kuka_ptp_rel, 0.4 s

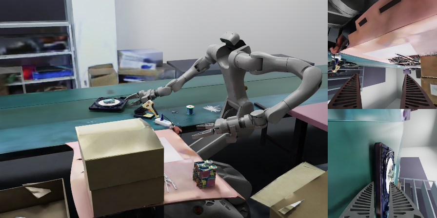R joints -115 -63 11 -110 -13 -37 -13, 494 -627 39, 83 -44 -33, 30 -16 94, 39. L joints 163 49 -38 -133 138 20 17, 314 230 123, 77 -56 -32, 58 81 -2, 119. Camera 1006 1629 822, -32 -88 -34, -94 34 0

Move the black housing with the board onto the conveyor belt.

R: PTP_REL {A1 -13.37, A2 3.11, A3 10.90, A4 -11.45, A5 -1.88, A6 -4.24, A7 0.91}
R: GRIP(39.9)
L: GRIP(119.7)
